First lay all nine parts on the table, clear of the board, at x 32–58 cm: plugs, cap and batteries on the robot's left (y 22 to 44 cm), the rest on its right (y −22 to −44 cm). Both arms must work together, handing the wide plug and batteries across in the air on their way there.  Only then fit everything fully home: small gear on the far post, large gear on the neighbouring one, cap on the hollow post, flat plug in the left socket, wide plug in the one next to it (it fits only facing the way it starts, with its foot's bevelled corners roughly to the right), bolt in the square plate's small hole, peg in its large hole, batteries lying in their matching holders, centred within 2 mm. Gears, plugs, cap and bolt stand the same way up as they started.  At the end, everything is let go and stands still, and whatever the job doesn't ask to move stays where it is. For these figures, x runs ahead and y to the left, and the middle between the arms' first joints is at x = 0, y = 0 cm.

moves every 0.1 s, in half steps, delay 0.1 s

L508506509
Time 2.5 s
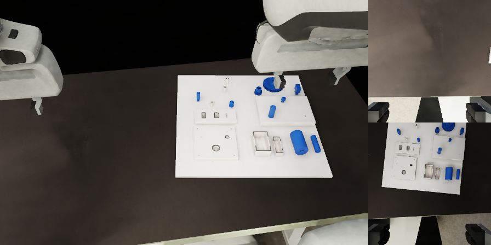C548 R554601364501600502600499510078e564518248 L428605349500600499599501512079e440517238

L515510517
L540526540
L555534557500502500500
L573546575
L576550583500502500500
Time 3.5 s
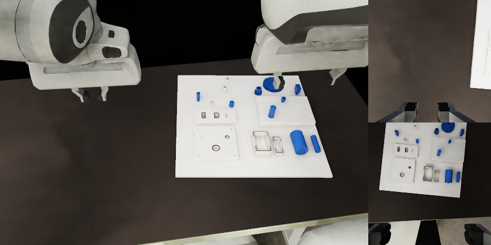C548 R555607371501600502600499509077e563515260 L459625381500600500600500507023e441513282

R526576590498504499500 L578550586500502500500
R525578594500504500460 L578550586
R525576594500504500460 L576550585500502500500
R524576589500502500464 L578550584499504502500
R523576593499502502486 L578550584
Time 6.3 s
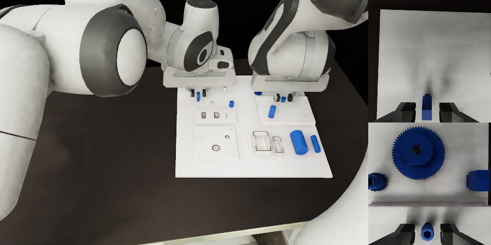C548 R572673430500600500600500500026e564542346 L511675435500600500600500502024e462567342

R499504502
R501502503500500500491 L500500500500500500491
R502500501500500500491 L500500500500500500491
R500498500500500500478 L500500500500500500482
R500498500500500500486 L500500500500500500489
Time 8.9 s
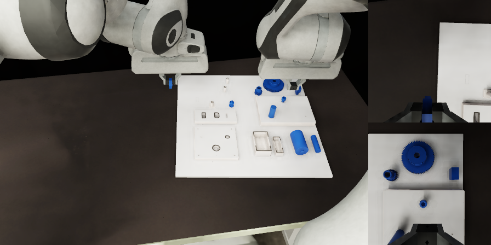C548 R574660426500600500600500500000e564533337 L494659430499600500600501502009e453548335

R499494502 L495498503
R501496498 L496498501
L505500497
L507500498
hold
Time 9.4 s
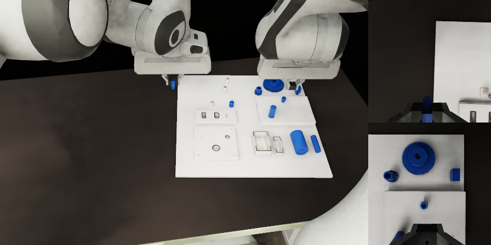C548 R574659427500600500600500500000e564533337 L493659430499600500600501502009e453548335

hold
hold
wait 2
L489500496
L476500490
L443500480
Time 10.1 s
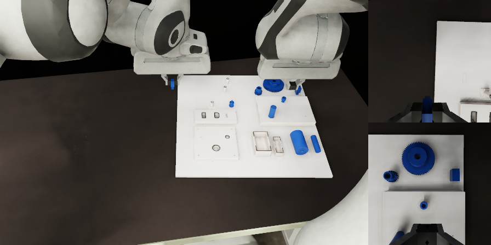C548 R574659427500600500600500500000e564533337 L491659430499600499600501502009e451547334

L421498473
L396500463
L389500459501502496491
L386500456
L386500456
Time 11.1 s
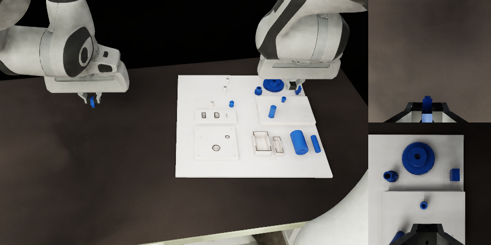C548 R574659427500600500600500500000e564533337 L435659411500600500600500501009e431532323

L389502459500502500491
L397518461
L406534464
L440556477501502498491
L468566490
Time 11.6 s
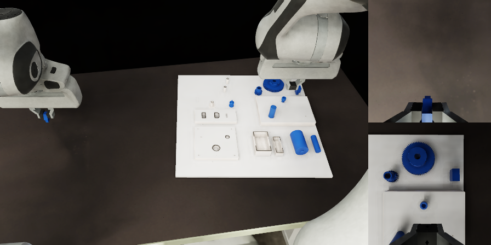C548 R574659427500600500600500500000e564533337 L409665401500600500600500500009e423532321

L496558501
L501546504
R496510507 L499528502
R491520514 L499520502
R490526520499502502528 L497510501
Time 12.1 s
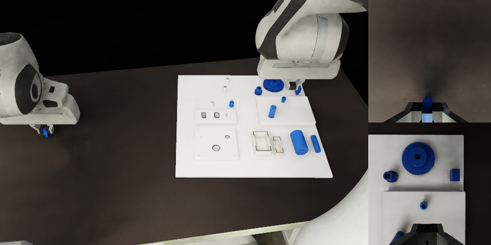C548 R574659427500600500600500500000e564533338 L409676401501600500600499499009e420538327

R490524518499502502528 L497506501
R494510511499500502523
R496502505
hold
hold
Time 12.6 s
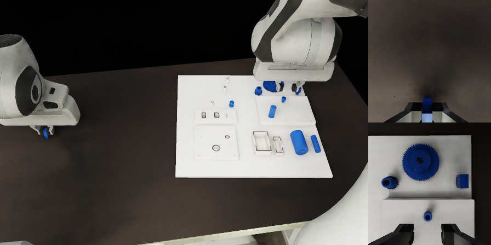C548 R572663430500600500600500499028e564537341 L408676401501600500600499499009e419539327

hold
R499514502
R499528502
R499544502
R497550501
R499536502
R499522504
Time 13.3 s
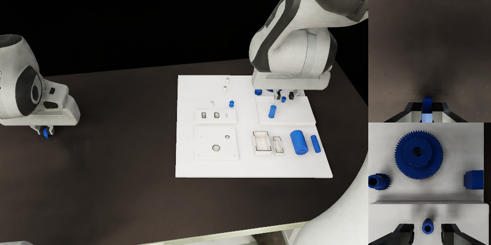C548 R572673429500600500600500499028e564541345 L408676401501600500600499499009e420539327

R501508504
R499506502
R500504500500500500489
R500500500500500500489
R499498502500500500482
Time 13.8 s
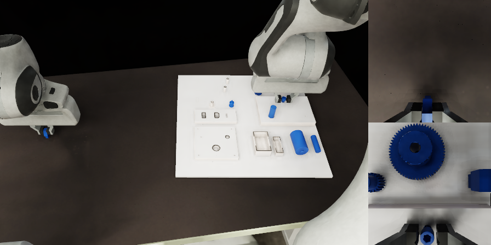C548 R572674430500600500600500499013e564543346 L408676401501600500600499499009e420539327

R500498500500500500486
R500498500500500500489
R500498500500500500489
R500498500500500500489
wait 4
R500490500
R500480500
R500464500
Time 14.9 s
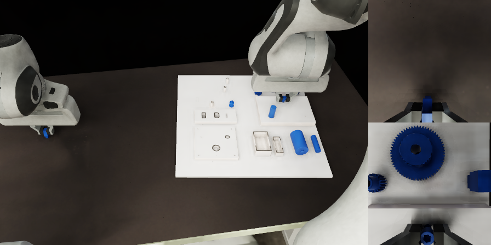C548 R572672430499600500600501499012e564541344 L408676401501600500600499499009e420539327

R500458500
R513446479
R528440458
R555458419
R571482396
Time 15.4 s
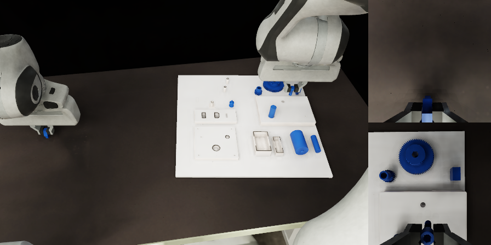C548 R578658423499600500600501499012e566532336 L408676401501600500600499499009e420539327

R578512386
R571518395
R549538425
R535558448
R512566481
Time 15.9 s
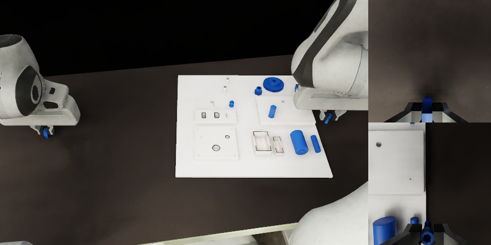C548 R594665399500600499600500499012e571527329 L408676401501600500600499499009e420539327

R503562497
R496538505
R499526504
R502512501
R501508503
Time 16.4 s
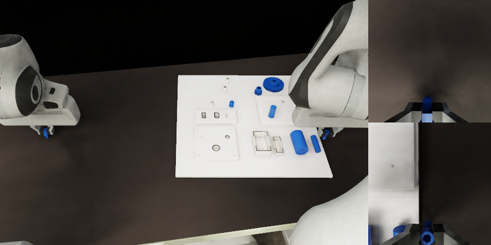C548 R594675398500600500600500499012e574532335 L408676401501600500600499499009e420539327

R499504502
R499504502
hold
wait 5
R500500500500500500514
R500500500500500500509
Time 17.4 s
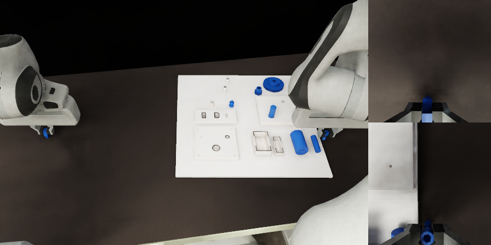C548 R594675398499600500600501499012e574532335 L408676401501600500600499499009e420539327

R500500500500500500509
hold
R500492500
R500484500
R500462500
R499448497
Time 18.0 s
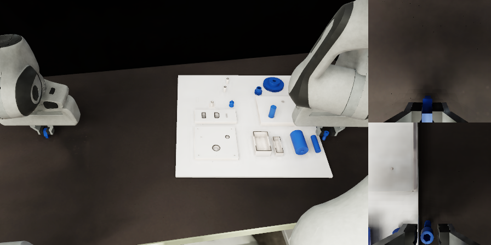C548 R594672399499600500600501499021e573530333 L408676401501600500600499499009e420539327

R474430509
R450426520
R412448539
R397474547
R401502548499500497511
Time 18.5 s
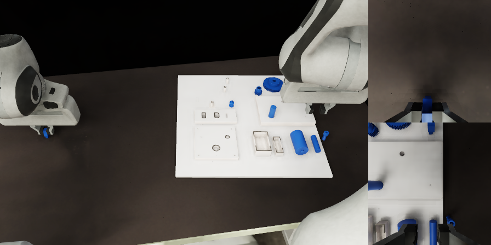C548 R579658406499600500600501500021e566525327 L408676401501600500600499499009e420539327

R410506545499500497511
R437506534499502497508
R449506528
R470510516
R482512509
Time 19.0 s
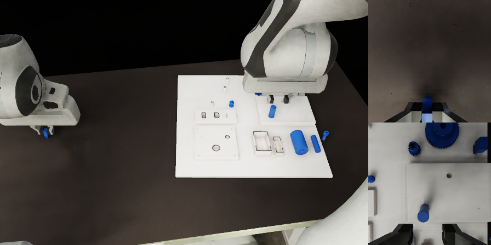C548 R561660415500600500600500500030e560528331 L408676401501600500600499499009e420539327

R497506503
hold
hold
hold
hold
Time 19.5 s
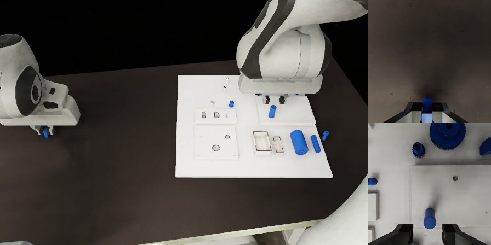C548 R561661415500600500600500499030e559529333 L408676401501600500600499499009e420539327

R501510498
R503524499
R504538501
R503546503
R503532505
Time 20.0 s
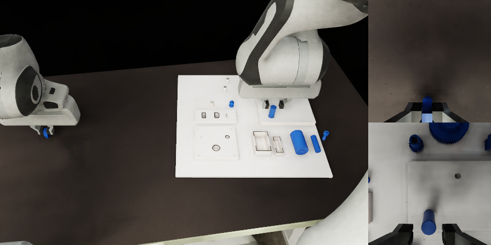C548 R561667415501600499600499499030e559531336 L408676401501600500600499499009e420539327

R499520504
R499508504
R499508502
R501504503501500503491
R499502502501498503491
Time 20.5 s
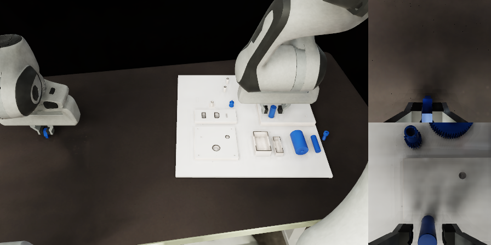C548 R561670415500600500600500499025e559534338 L408676401501600500600499499009e420539327

R499500502500498500475
R500500500500500500483
R500500500500500500485
R500500500500500500485
R500500500500500500485
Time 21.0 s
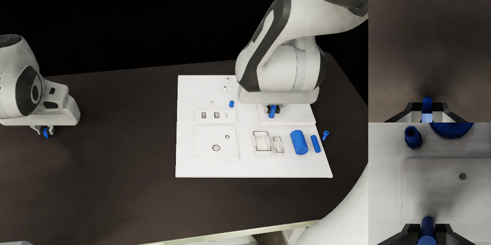C548 R561670415500600500600500500015e560533338 L408676401501600500600499499009e420539327

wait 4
R500490500 L500502500500500500514
R500480500 L500502500500500500509
R500464500 L500502500500500500509
R500458500
R497448482 L500486500
R494442467 L501480498
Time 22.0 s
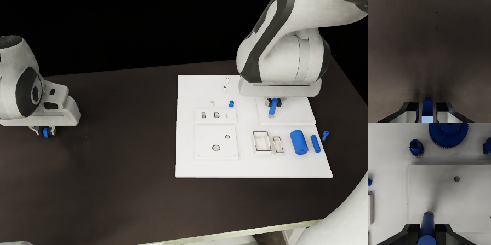C548 R561662415500600500600500500015e560529332 L408677401501600500600499499017e420538327

R488456438 L501460498
R483476421 L503448499
R482500410 L532428504
R484500413 L558420508
R485496415 L600444515
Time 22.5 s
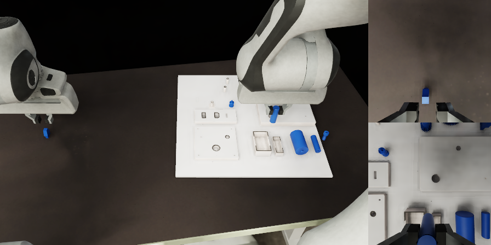C548 R557656396500600499600500500015e559520319 L414662403500600501600500499017e424532322

R483496415 L617474520
R480498416 L627502523501500498511
R480500416 L621502528500500500511
R482508417 L617498529500500500507
R484516417 L619498527
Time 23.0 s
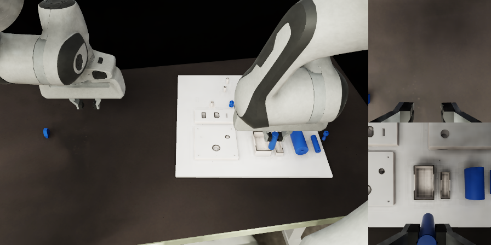C548 R552656375500600499600500500015e558516310 L445658409501600501600499499028e435531322

R485538434 L622500526
R488554452 L621502528
R493560481 L621500530
R497554495 L621500530
R499534504 L621500528
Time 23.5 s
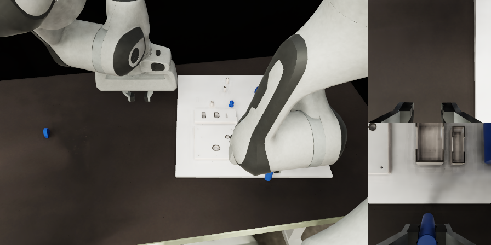C548 R550669364500600500600500500015e556518315 L478659416501600501600499499028e447537327

R499522504 L619500527
R499510502 L621500528
R499506502 L621498530
L623498530
L621500530
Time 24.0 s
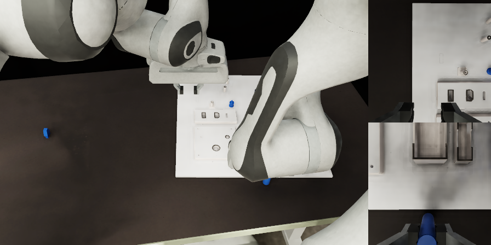C548 R550672364500600500600500500015e556521320 L510658422501600501600499499028e460548332

L611506527
L603512526
L573524521
L553532517
L522530511
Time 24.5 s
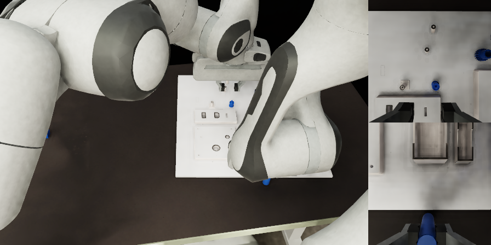C548 R550672364500600500600500500015e556521321 L533662427501600501600499499028e471561336

L508522507
L499506502
hold
hold
hold
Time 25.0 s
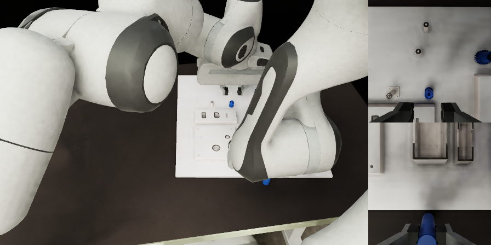C548 R550672364500600500600500500015e556521321 L535666428500600501600500499028e473567337

hold
R500500500500500500514
R500500500500500500509
R500498500500500500509
hold
R500490500
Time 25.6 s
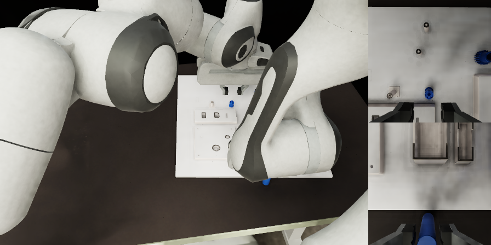C548 R550672364500600500600500500024e556520319 L535666428500600501600500499028e473567337

R501484498
R499466497 L500514500498500499500
R501456496 L502528501
R522444517 L503544503
R543442537498498499500 L505548506500498500500
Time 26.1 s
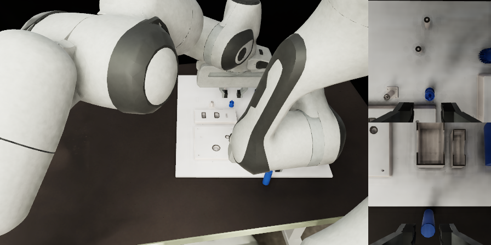C548 R551663365500600501600500500024e558517313 L535671428501600499600499499028e473569338

R572462563 L503534505
R583484575498496499500 L503522505
R578506573 L501508503
R567514565500496500500 L501506503
R544520546500496500517 L501504503502500501490
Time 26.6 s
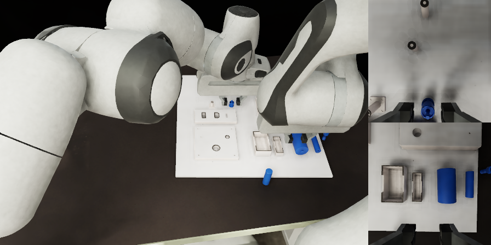C548 R568659381500600500600500502024e562517313 L535676428501600499600499500028e474574339

R536526532500498500517 L501502503502500501490
R518526516498500499511 L501500503502500501480
R507520511 L499500502502500501486
R497508501 L499500502500500500488
L500500500500500500488
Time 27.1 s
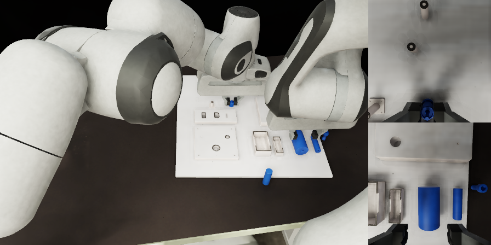C548 R575665387500600500600500503041e564522322 L535676428501600500600499500012e474574339

L500500500500500500488
hold
L500488500
L500474500
L492440498
L483416495
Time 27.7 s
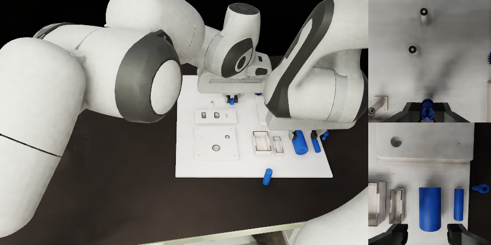C548 R574664387500600500600500503041e564522322 L535671429501600500600499500012e472569338

L436422484
L397446476
L367482468
L371496470
L379502466
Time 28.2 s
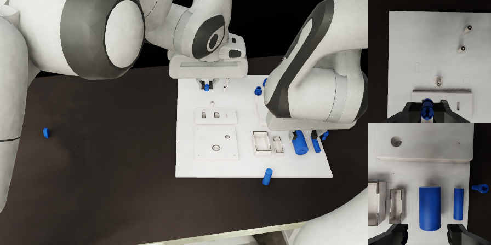C548 R574664387500600500600500503041e564522322 L509659424500600499600500500012e461549333

L377500470
L373498470
L373498470
L376498469
L376498469498502499490
